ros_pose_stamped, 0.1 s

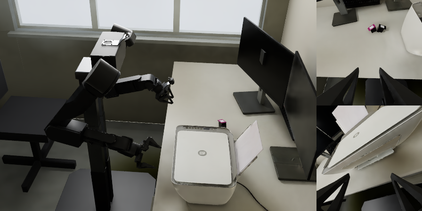R 350 -238 120, 91 4 -41, -19 -85 -49, 99. L 396 191 169, 72 5 -69, -1 -100 -8, 49. Base. Camera 473 -1538 1310, -7 82 -56, 100 9 0
right_pose: {position: {x: 0.3496, y: -0.2384, z: 0.1199}, orientation: {x: -0.812, y: 0.219, z: -0.516, w: 0.165}}
right_gripper: {position: 0.0990}
left_pose: {position: {x: 0.3958, y: 0.1909, z: 0.1687}, orientation: {x: -0.919, y: 0.021, z: -0.391, w: 0.035}}
left_gripper: {position: 0.0487}
base: {forward: 0.0000, left: 0.0000, turn_left: 0.000}

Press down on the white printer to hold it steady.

right_pose: {position: {x: 0.3537, y: -0.2408, z: 0.1250}, orientation: {x: -0.792, y: 0.257, z: -0.522, w: 0.187}}
left_pose: {position: {x: 0.4128, y: 0.1648, z: 0.1838}, orientation: {x: -0.919, y: 0.021, z: -0.394, w: 0.016}}
left_gripper: {position: 0.0432}
